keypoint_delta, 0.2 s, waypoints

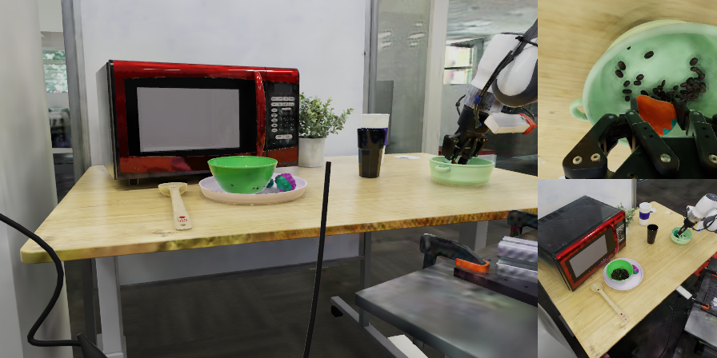R 490 185 1071, -17 94 30, -89 -1 -45, 48. Camera 219, 0 20 98, 100 0 0

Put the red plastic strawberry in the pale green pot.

R498505500465498486535499522
